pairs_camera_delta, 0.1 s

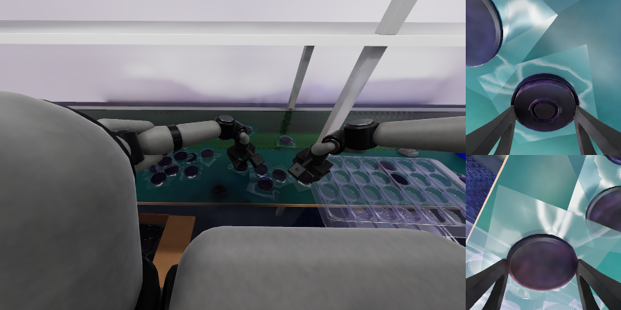R 275 78 565, 0 70 71, -56 -59 58, 62. L 33 36 661, -1 71 71, -78 43 -44, 54. Base. Camera 527, 0 -70 -71

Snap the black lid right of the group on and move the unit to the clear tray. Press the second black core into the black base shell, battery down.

R: position x=+0 y=+0 z=+0 grip=-8 | L: position x=-1 y=-6 z=-1 rotation rx=+0.3 ry=-0.3 rz=-0.5 grip=-11 | base forward=+0 left=+0 turn_left=+0.0
